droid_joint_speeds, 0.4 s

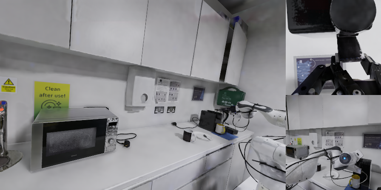R joints 73 -69 -94 -88 -12 153 -58, 596 -575 297, 95 4 -31, -3 100 4, 44. Camera -119 965 501, 86 -50 -10, -49 -86 12

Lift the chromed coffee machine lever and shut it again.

[-0.06, -0.22, 0.04, -0.11, -0.02, 0.09, -0.16, 0.95]
